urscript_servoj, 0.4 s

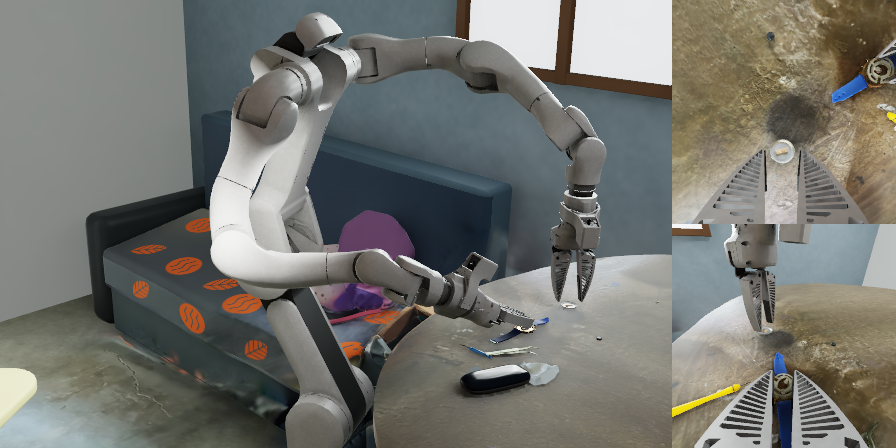R joints -84 -28 -5 -115 10 -28 39, 506 -56 28, 56 69 -45, 77 -64 -1, 24. L joints -28 6 130 -55 -71 54 -45, 578 109 30, -2 1 -100, -90 -43 1, 43. Camera 785 -1754 819, -36 87 -33, 92 39 0
servoj([-1.4714, -0.4932, -0.0866, -2.0116, 0.1742, -0.4872, 0.6868]) # right
rq_move(205) # right
servoj([-0.4904, 0.1125, 2.2689, -0.9587, -1.2423, 0.9433, -0.7780]) # left
rq_move(163) # left

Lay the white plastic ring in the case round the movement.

servoj([-1.4707, -0.4925, -0.0923, -2.0040, 0.1729, -0.4827, 0.6863]) # right
rq_move(206) # right
rq_move(160) # left
